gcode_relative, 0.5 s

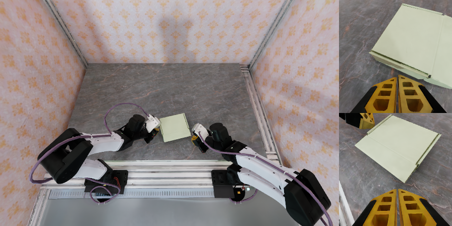R 184 -127 54, 42 62 -67, 81 -58 -3, 0. L 242 73 40, 45 -60 -66, -79 -61 1, 0. Camera -111 2 851, 49 0 -87, 0 -100 0

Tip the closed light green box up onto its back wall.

T1 G91 G1 X-0.2 Y0.3 Z0.0 A-0.1 B-0.1 C0.1 S0.0
T2 G91 G1 X9.4 Y-0.1 Z-7.4 A-0.5 B-0.1 C-5.0 S0.0
